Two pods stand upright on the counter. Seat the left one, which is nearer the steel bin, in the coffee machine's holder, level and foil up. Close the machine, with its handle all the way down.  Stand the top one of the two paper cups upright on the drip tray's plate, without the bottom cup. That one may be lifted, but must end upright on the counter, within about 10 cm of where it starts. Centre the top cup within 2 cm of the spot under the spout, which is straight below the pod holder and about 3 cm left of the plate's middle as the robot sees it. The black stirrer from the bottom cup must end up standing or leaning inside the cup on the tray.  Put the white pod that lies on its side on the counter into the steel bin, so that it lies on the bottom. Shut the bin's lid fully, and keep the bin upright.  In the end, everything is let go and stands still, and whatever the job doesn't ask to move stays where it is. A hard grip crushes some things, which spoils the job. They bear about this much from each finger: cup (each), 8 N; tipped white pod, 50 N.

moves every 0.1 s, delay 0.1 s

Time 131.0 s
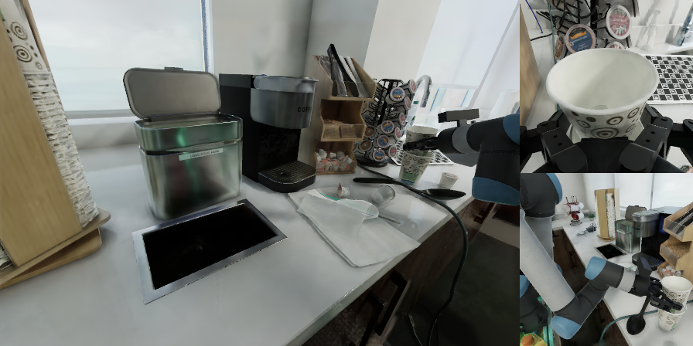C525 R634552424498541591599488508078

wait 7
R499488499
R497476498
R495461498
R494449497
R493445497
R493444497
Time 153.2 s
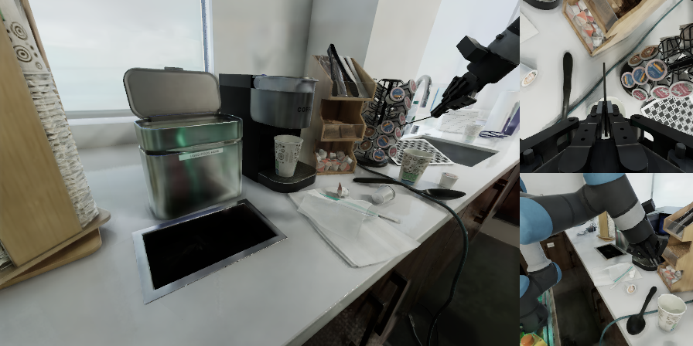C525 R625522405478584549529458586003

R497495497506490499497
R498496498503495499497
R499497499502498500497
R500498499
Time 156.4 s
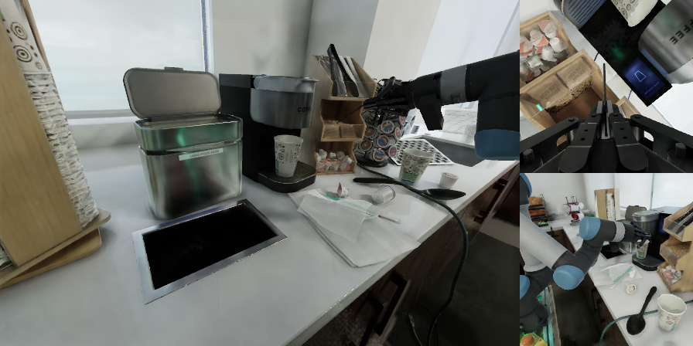C525 R570518402438528573427446459003

R447499445541476479497
R454500446538479481497
R460500450534482484497
R467501456529486486497
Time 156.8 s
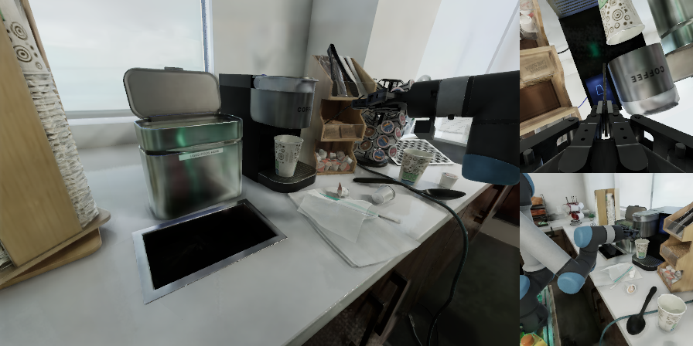C525 R558518389428516568431478432003

R474501464523489489497
R481501473517492492497
R488501482511495495497
R493502490506497497497
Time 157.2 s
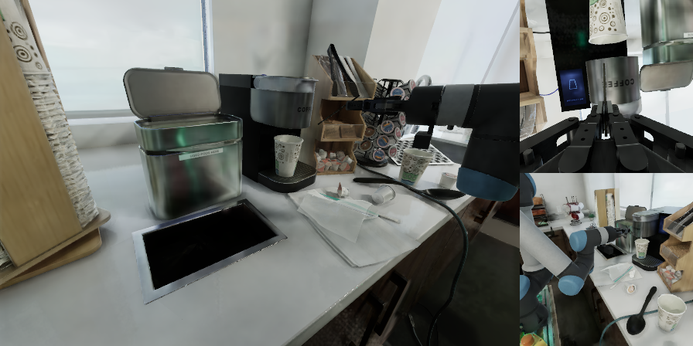C525 R552517381424510564436498423003

R496502495503498499497
R498502497
R498502499
R499502499
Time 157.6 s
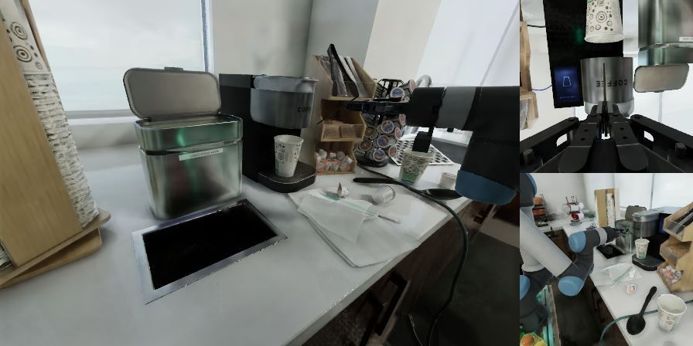C525 R551517380423509563437500423003

hold
hold
hold
hold
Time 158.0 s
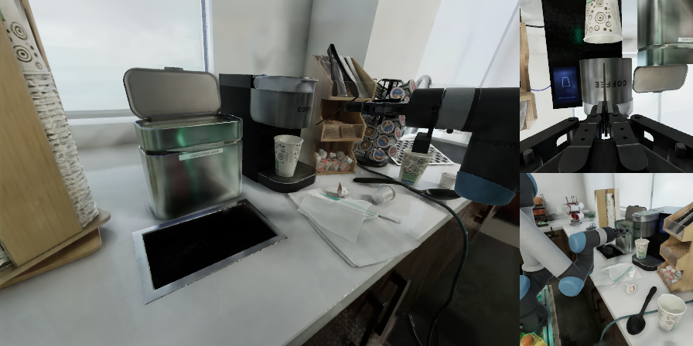C525 R551518380423509563437500422003

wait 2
R496505506
R483520520499500499497
R466541536498500498497
R449563548498500497497
R439577549498501497497
R443572540498501497497
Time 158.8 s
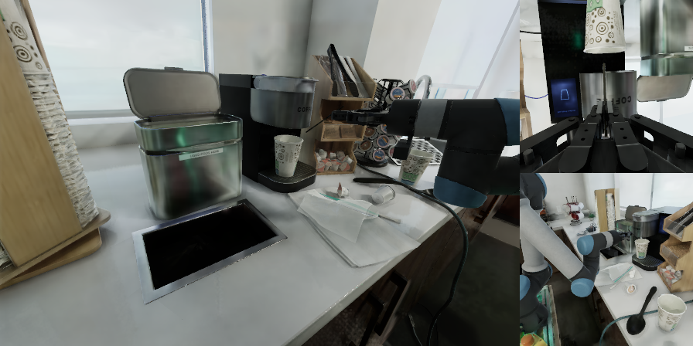C525 R542529388423511562437500422003

R458554527
R473535516
R486518508
R493508505
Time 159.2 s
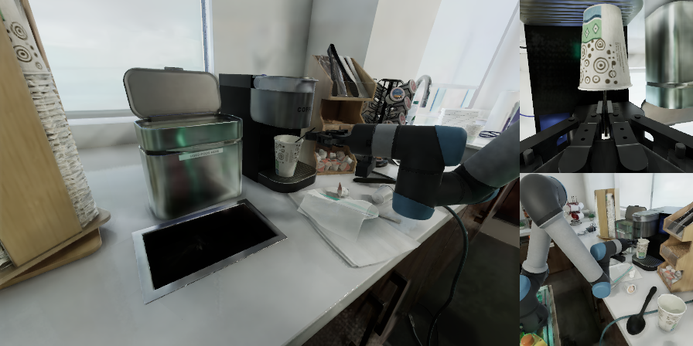C525 R533541395423514562437500422003

R497503503
R499501502
hold
hold
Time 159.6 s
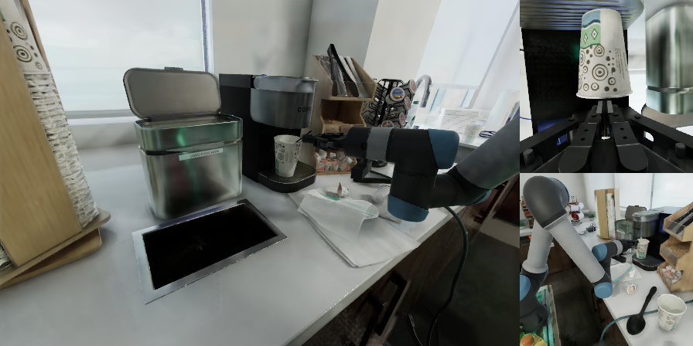C525 R532542395423514563437500423003

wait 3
R500499501499500499497
R499499502497500496497
R498499503493500492497
R498499503491500488497
R498500501489500487497
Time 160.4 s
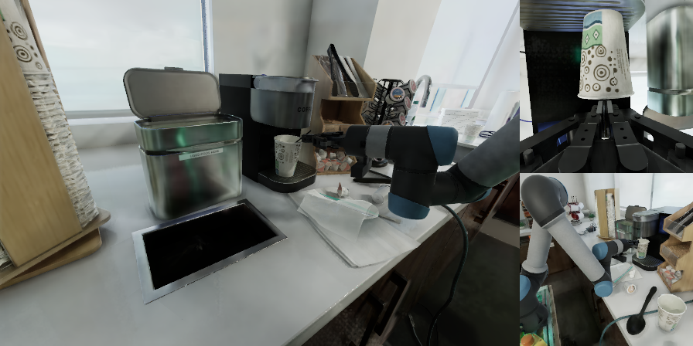C525 R532542396424519562437500423003

R498500499491499488497
R499500498493499491497
R499500497496499494497
R499500498498500497497
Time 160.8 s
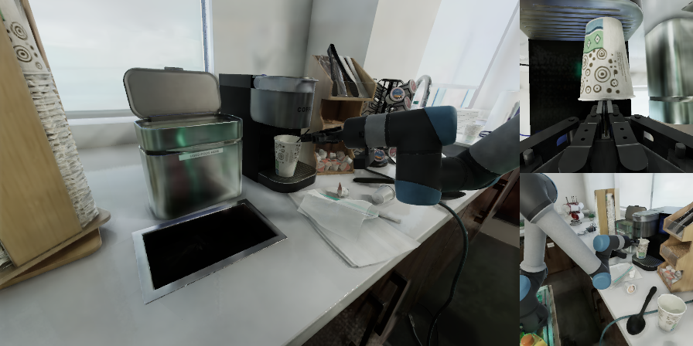C525 R531542396426530560437500422003

R500500498
hold
hold
hold
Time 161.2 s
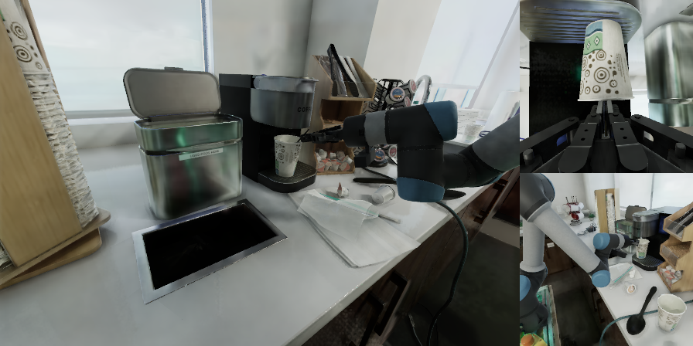C525 R531542396427532560437500423003

hold
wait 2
R500499500500500500540
R500499500500500500540
R500500500500500500540
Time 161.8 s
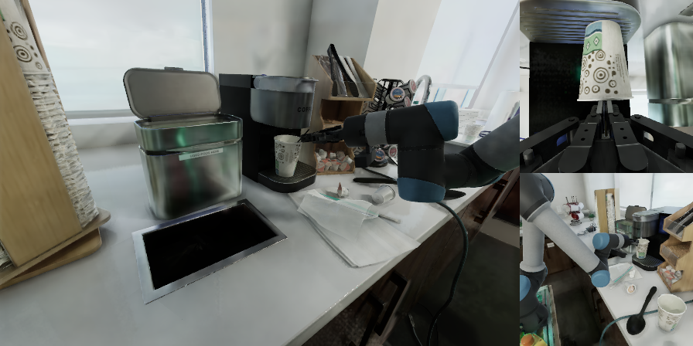C525 R531542396427532560437500423004

R500500500500500500540
R500500500500500500540
R500500500500500500532
R507495494500500500519
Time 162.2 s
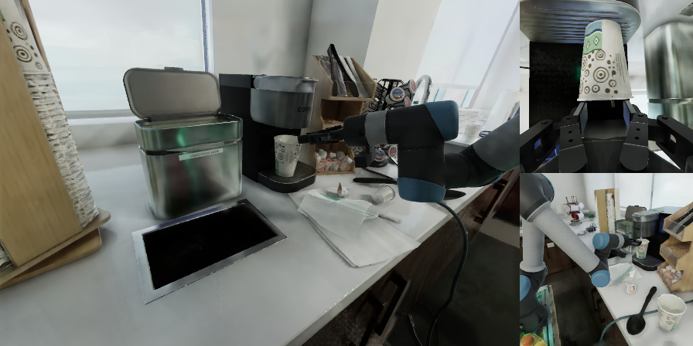C525 R531542396427532560437500423044

R515489488500500500518
R528478478499501500506
R539468470498502500500
R536470473494509501500
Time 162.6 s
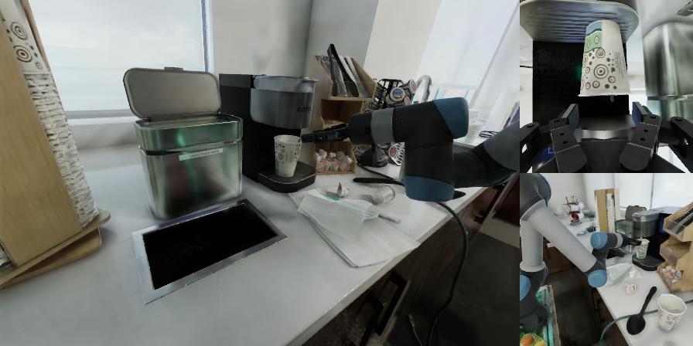C525 R535539392427532560436500423062

R530476479490515501500
R522484486487520501500
R516490492484523501500
R512494495483525501500
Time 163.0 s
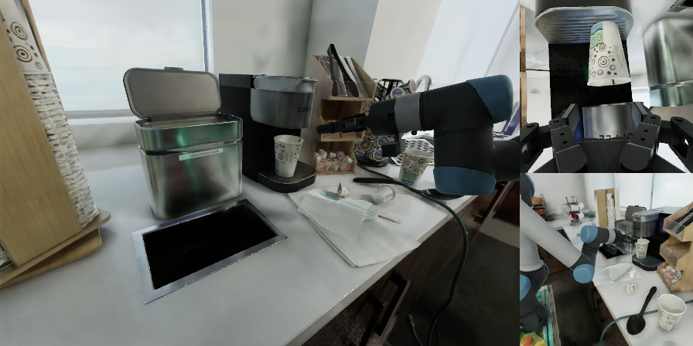C525 R542533388435537566427493432062

R510495497483526502500
R510496498483527502500
R509495498483527502500
R509495498483527501500
